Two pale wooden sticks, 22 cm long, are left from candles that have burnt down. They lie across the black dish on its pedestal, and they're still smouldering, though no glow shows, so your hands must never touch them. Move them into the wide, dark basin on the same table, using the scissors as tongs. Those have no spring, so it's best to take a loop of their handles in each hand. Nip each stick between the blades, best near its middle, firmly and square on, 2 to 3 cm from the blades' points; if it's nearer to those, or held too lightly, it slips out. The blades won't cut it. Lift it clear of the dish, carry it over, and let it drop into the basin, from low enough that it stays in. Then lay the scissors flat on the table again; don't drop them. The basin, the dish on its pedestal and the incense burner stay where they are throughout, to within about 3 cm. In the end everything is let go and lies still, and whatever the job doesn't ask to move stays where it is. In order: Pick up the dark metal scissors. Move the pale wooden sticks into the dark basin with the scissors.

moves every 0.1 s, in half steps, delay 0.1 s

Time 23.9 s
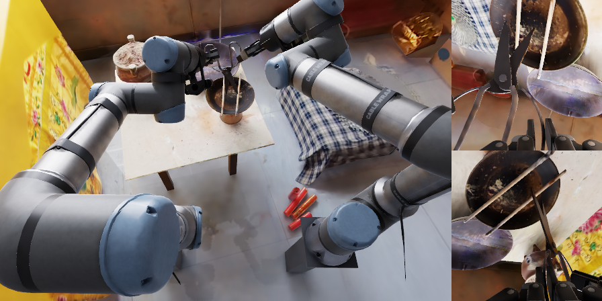C560 R513649420436574524442474423008 L489652421527567569408538498015

R518506513514490500493 L521504506508494512500
R516506511514492500493 L519504505506496509500
R514504511512492500493 L515502505505496507500
R513504508510494500493 L513500504507496507485
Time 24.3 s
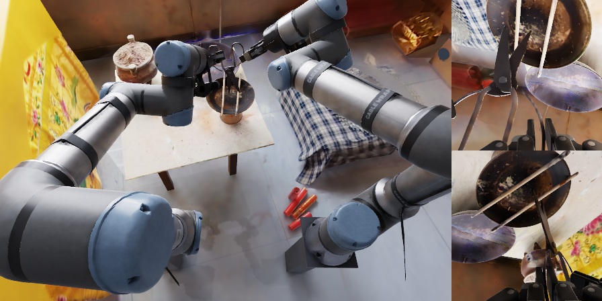C560 R515650422436572526445479419008 L491653422522566571406534497015

R511502508510494500493 L511500504507496505485
R511502508508496501493 L511500504507496505485
R511502508508496501493 L509502504507496505490
R509502506508496501493 L509504504508496503493
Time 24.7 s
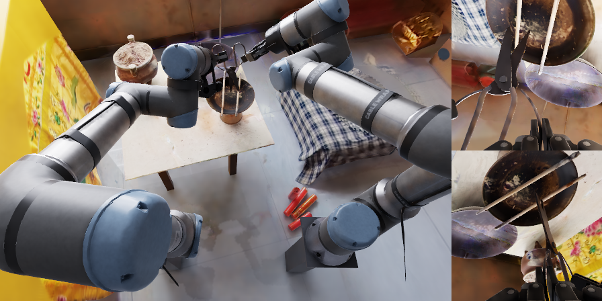C560 R516650422435571527446482418008 L492652422520565573405532497008

R509502506508496501493 L508504503508496503493
R507502505506496501493 L508504503506496503493
R507500505506496501493 L508502501506496503493
R507500505506496501493 L508502501506496503493
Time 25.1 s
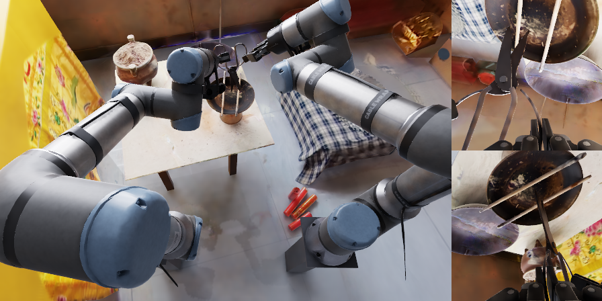C560 R517651423434570528448484416008 L494653422518563576405531497008

R507500505506496501493 L508502501506496503493
R507500505506496501493 L508502501506496503493
R507500505506496501493 L508502501506496503493
R507500505506498501493 L508504503506496503493
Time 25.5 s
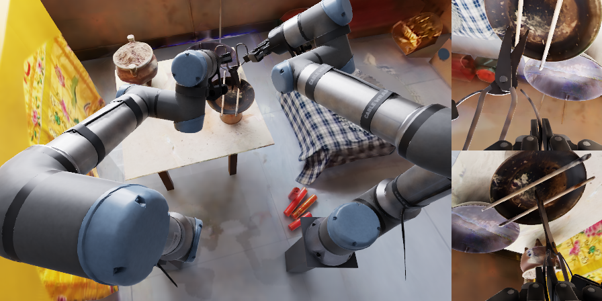C560 R518651424434570528449486415008 L494653423516561577405530496008

R507502505506498501493 L508504503506496503493
R508502503506498501493 L508504503506496503493
R506500503 L506502501
R504500503
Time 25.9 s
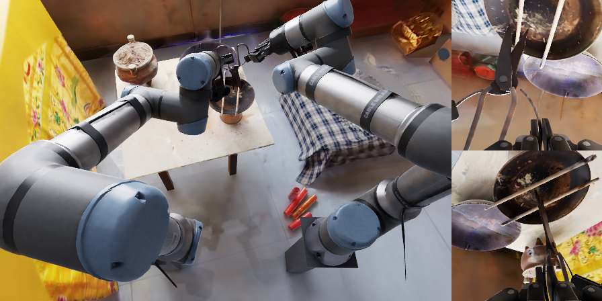C560 R519651424433569529450488414008 L495653423514560579404529495008

hold
hold
hold
hold
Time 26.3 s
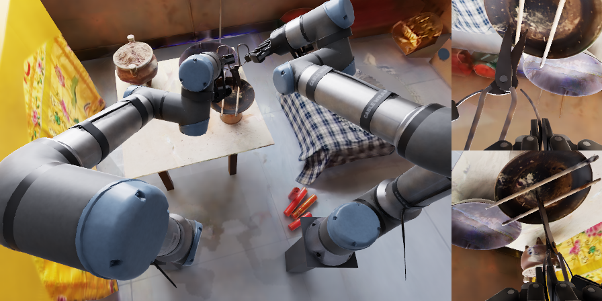C560 R519652424433568529451489414008 L496653423513559580404529495008

hold
R500506498500498500493 L500510498
R500512498502498498493 L501518496500498498493
R500518498 L501524496
R501520496503498496493 L501526496501498496493
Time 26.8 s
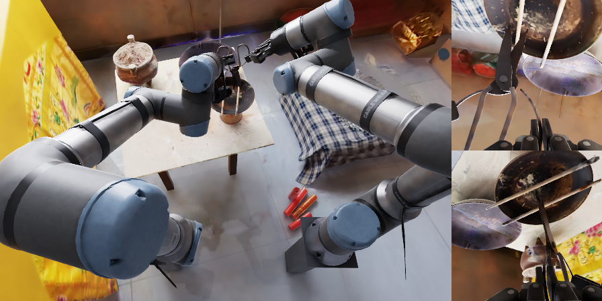C560 R519652424433568529451489413008 L496654423513559580404529494008

R501520496 L499526496
R500518498503498496493 L499524496501498496493
R500518498 L501522496
R500516498 L500520498
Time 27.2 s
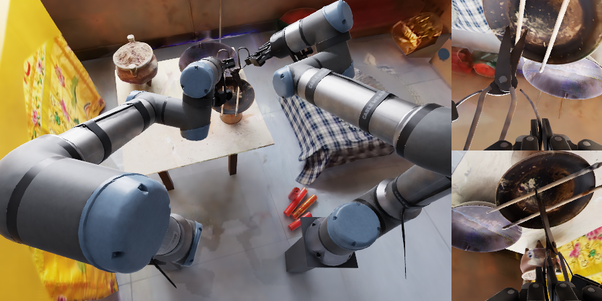C560 R520655424434569529452490413008 L496657422513558580405530494008

R500516498 L500518498
R500516498 L500516498502500500493
R500514498 L500516498
R500514498 L500514500
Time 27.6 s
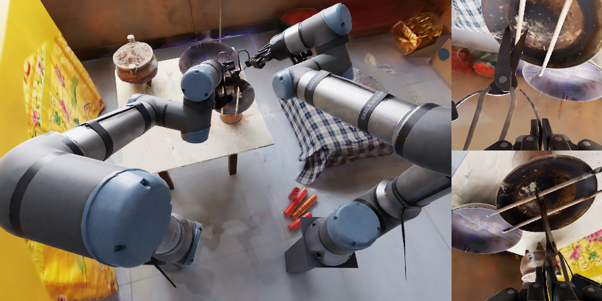C560 R520657424434569529452491413008 L496659422513558581405531494008

R500512498 L500512500
R500512500 L500510500
R500510500 L500510500
R500510500500500498493 L500510500
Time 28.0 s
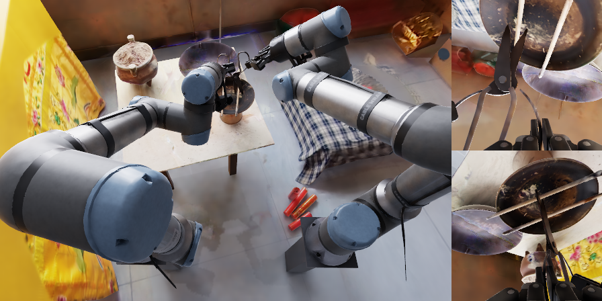C560 R520658424434569529452491413008 L496660422513557581405531494008

R500508498 L502508500
R500508498 L502508500
R500508498 L502508500
R500508498 L500508500
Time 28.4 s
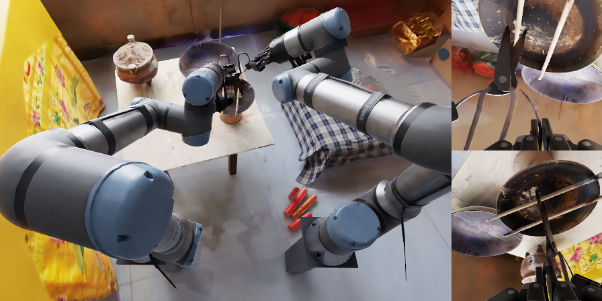C560 R520659424434569530452491413008 L496661422513557581405531494008

R500508498 L500506500
R498508498502500498493 L500506498502500502493
R498508498 L500506498
R498508498505500497493 L500504498504500503493
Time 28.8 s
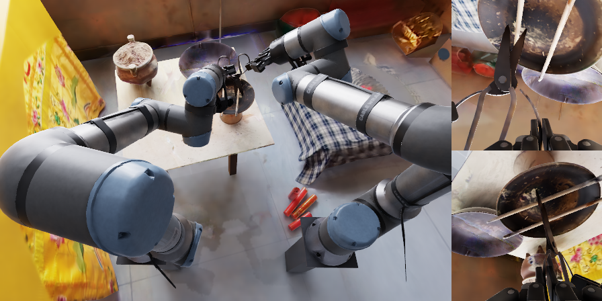C560 R520660423434569530452492413008 L497662422513557581405531494008

R498506498 L500504498
R498504498
hold
hold
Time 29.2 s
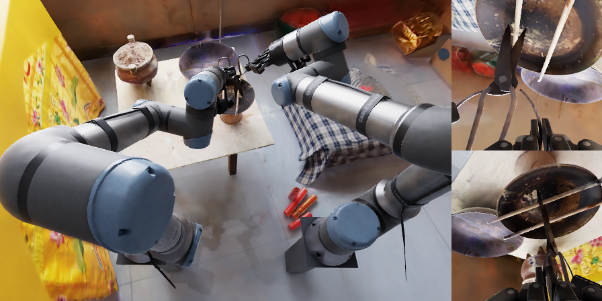C560 R520661423435570531452494413008 L497663421513556582405530494008

hold
hold
hold
hold
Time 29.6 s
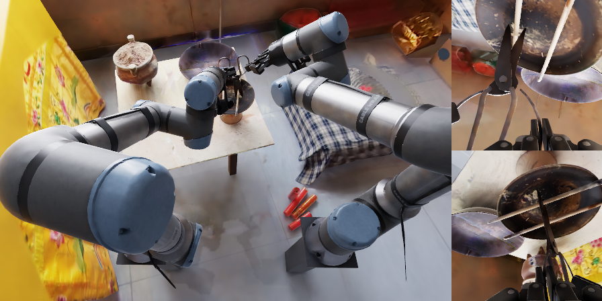C560 R520661423435570531452494413008 L497663421513556582405530494008

hold
R498500500498500498493 L502498500499500504493
R498500500499500494493 L502498500501500506493
R494500499499500492493 L506496501501498508493
R492498501501500492493 L508494503501498508493
R490498500 L510496502499498506493
R488498498 L512496502
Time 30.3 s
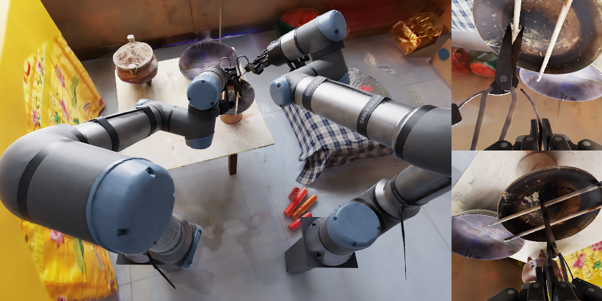C560 R520661423438572531451496413008 L497663421510556582404526494008

R486498498 L514496502
R486496498 L516496501
R487488496 L516488501
R487482496 L514482499
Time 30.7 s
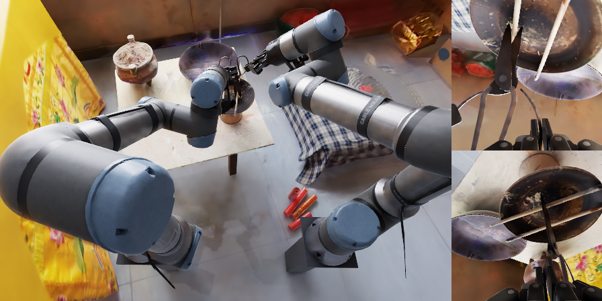C560 R520661423439573532450497413008 L497663422508557582403525492008

R487470496 L514470499
R487460496 L514460499
R487462496 L514462499
R487456496 L514456499
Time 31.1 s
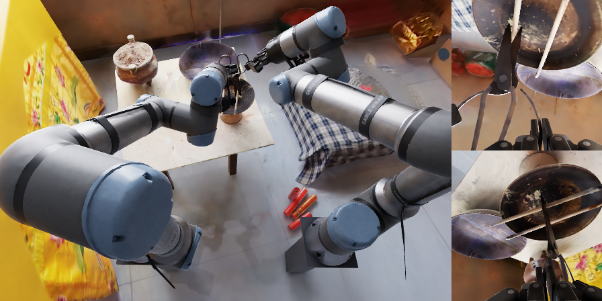C560 R520658423439573532450497413008 L497660422508557582403525492008

R487454496 L514454499
R486452498 L514450500
R486456498 L514456500
R486466498 L514466500
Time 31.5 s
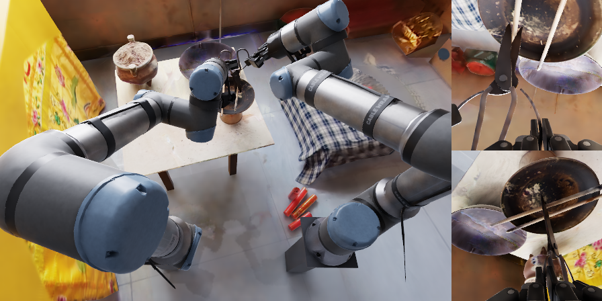C560 R520653423439573532450497413008 L497655422508557582403525492008

R487478496 L514478499
R487486496 L516486499
R487492496 L514492499
R487494496 L514494499
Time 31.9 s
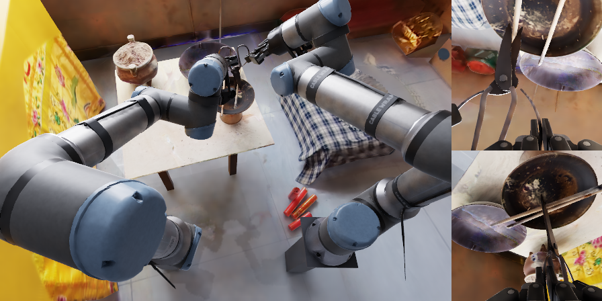C560 R519651423439573532450497413008 L497652422508557582403525492008

R487494496 L514496499
R487496496 L514496499
R487496496 L514496499
R487496496 L514496499
R487496496 L514496499
R487496496 L514496499
R487496496 L514496499
R487496496 L514496499
R487496496 L514496499
R482496507 L510496510
R476496518 L506496521
R472496530499498504493 L500496533500504500493
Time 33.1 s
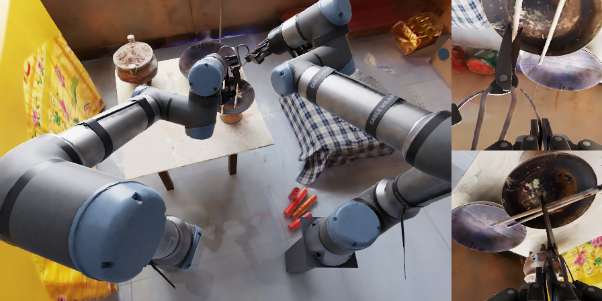C560 R519651423439573532450497413008 L497652422508557582403525492008

R469498537 L497496540
R464498540 L494496544
R462498542499498506493 L492496545
R464498542499498506493 L492496545502504500493
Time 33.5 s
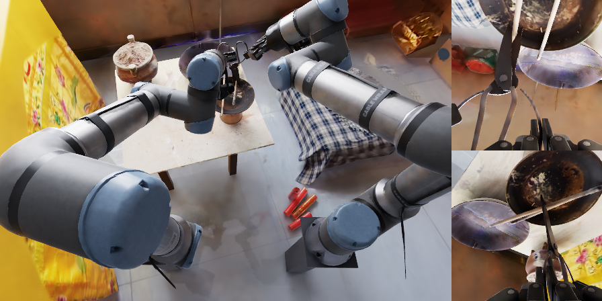C560 R518651428439572532450496413008 L495652427508557581403524492008

R464498540499496506493 L495496542
R464498540499496506493 L492496543502502502493
R462498542 L492496543
R464498542 L492496543
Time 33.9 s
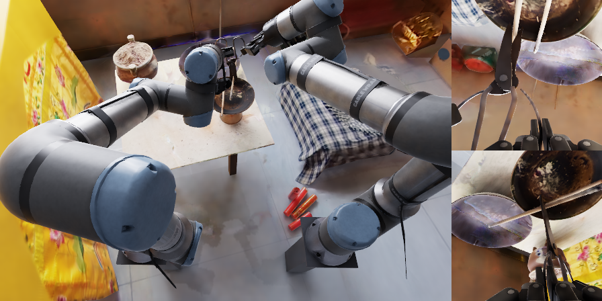C560 R516651434438572531451495413008 L493652432507557582403523493008

R464498542 L492496545
R464498542501498504493 L492496545500504500493
R462498544 L492498545
R462498544 L492498545
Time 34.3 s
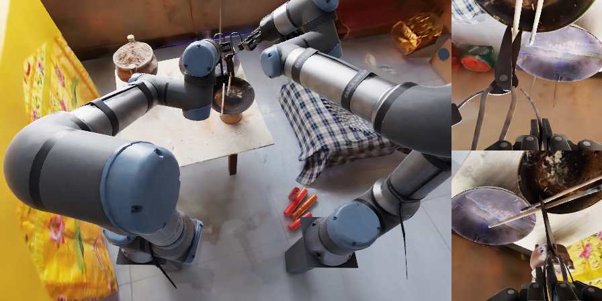C560 R513651439437571531451495413008 L491652438506557582403522492008

R464498540501498506493 L492498543500504500493
R464498540 L494496544
R464498542499498506493 L492496543500502502493
R462498542 L492498545
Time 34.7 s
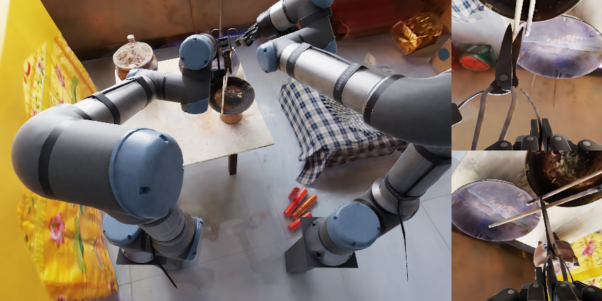C560 R511651445436570532451494413008 L489651443506557582402521493008

R464498542 L492498545
R464498542 L494498546
R464498542499498504493 L492498545500504502493
R462498542 L492498545
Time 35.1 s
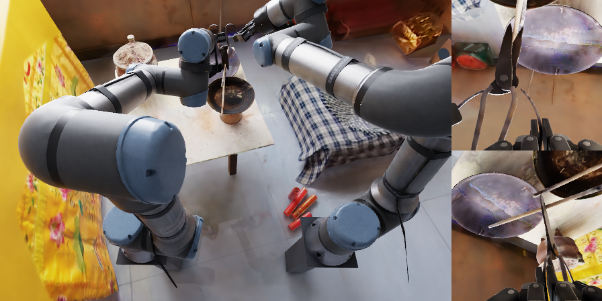C560 R509651449436570531451494413008 L487651448505557582402520492008

R464498540501498506493 L493498541
R464498540501498506493 L495500542
R464500540501498506493 L495500542
R464498542 L492500543500504502493
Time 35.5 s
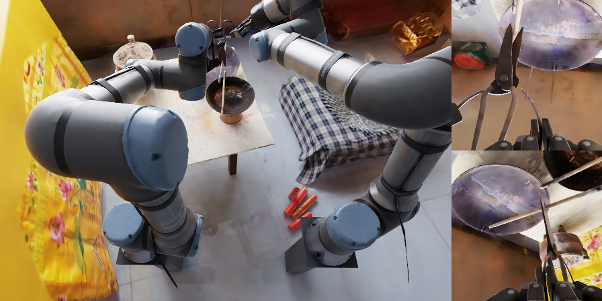C560 R507651455435569531451493413008 L484651453505557582402519493008

R464498542 L492500545
R464498542 L492500545
R464498542499498504493 L494500546
R464500542 L492500545
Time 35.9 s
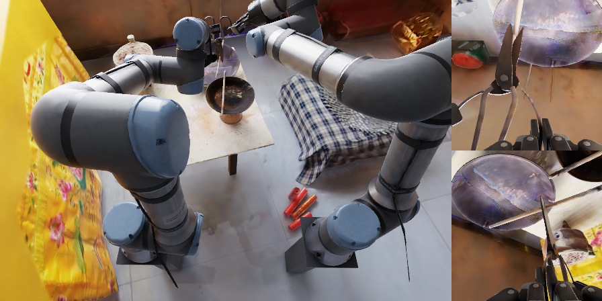C560 R504651461434568532451493413008 L482651460504558582402517493008

R464500540499498506493 L494500544500502500493
R464504540499498506493 L495504542
R467508539499498506493 L495508542500502502493
R465510538 L495512542
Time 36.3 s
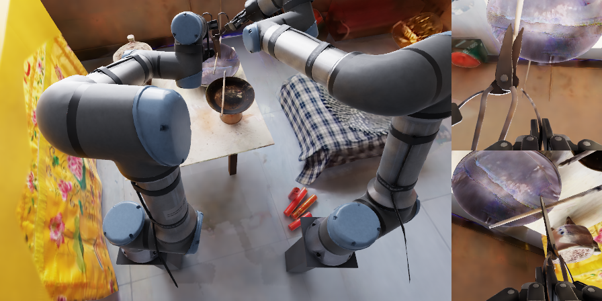C560 R502652466433567531451492413008 L480651465503558582402516493008

R465512538 L495514542
R464514540 L495516542
R464514540501498504493 L495516542
R466514541501498506493 L495516542500504500493
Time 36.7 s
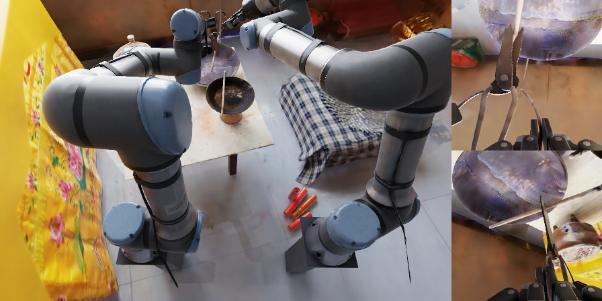C560 R500654471433567531451491413008 L477653470502558582401515492008

R467514537501498506493 L497516538
R468518533 L498520536
R470524529 L500526533500504502493
R471530527 L501532531
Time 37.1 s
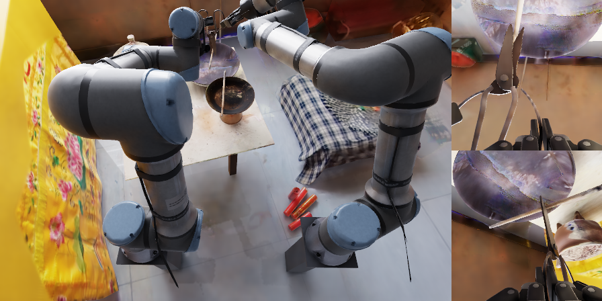C560 R498656476432566531451491413008 L476655474502558582401515492008

R473532526 L501536529
R473534524 L501538527
R471536523499496504493 L501538527
R471536523 L501540527
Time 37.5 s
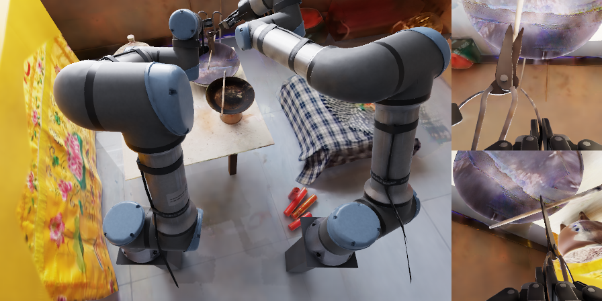C560 R497660479432566532451490413008 L474659478502558581401513493008

R474534522 L504536525
R474534520 L504538523
R476536518 L506540521
R477538516 L507542519500504500493
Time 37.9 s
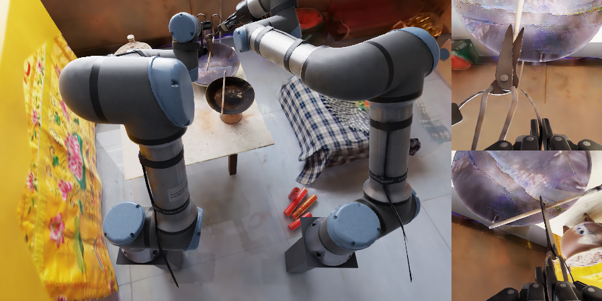C560 R495665483431566531451490413008 L473664481501558581401513492008

R477540514 L507544518
R477542514 L505544517
R477542514501498504493 L505546517
R477542514 L505546517
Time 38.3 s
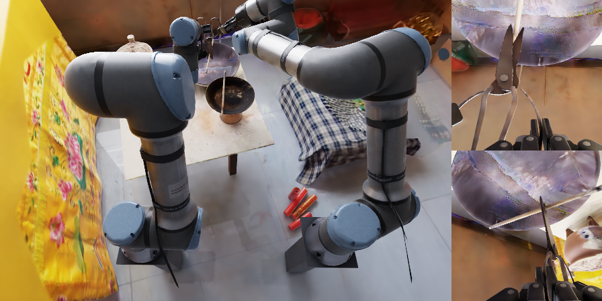C560 R494670485431565531451490413008 L472669483501558581401512493008

R477540512 L507544516
R477540512 L507544516
R477540512 L507544516
R477540514 L507544518500502500493
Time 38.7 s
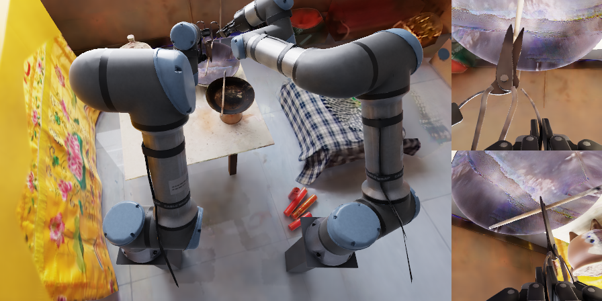C560 R493676487431565531451490413008 L471674485501558581401512493008

R477540514 L507544518
R477540514 L507544518
R477538512 L505542515
R478536510499498504493 L505540515
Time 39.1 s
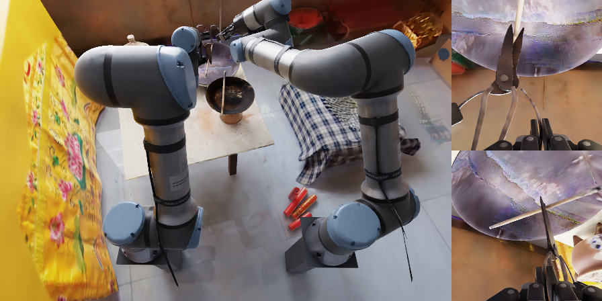C560 R493681489431565531451489413008 L470679487501558581401512492008

R478532510 L506536513
R478530508 L506534511
R479522506 L508526510
R487514504 L505518505
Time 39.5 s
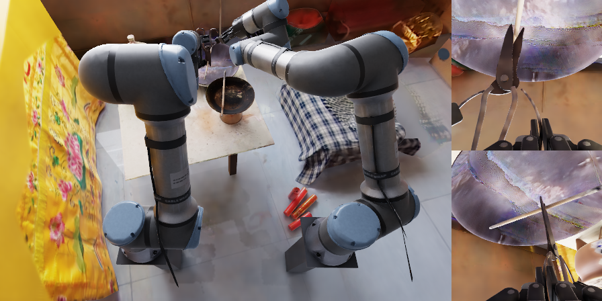C560 R492685491430565531451489413008 L469684489500558581401511492008

R496508501501496504493 L502512502
R500502500 L498506500
R502502498501498508493 L498506498499504494493
R502502498500498510493 L496506497500502490493
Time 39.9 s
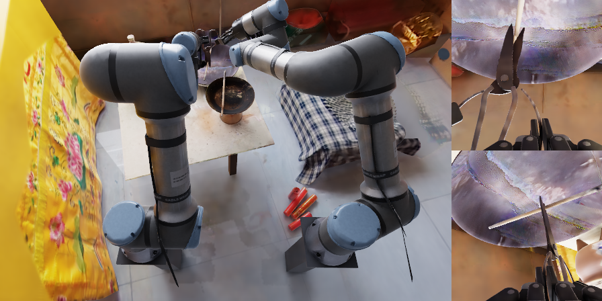C560 R492686491429564530452488413008 L469685490501558581401512493008

R504502501500498512493 L496506497500502488492
R504500501500500514493 L494504497500500486493
R504488501500500510493 L496490499500500490493
R504476501501500508493 L496478499499500494493
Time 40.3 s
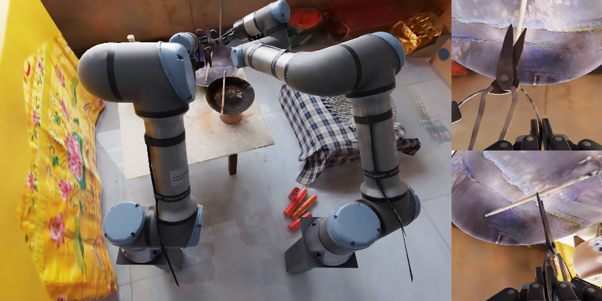C560 R492686491426561530453486413008 L469685489504558581401516494008

R502466500 L498466500
R502468500 L500468500
R502472502 L500474500
R502480502 L500482500
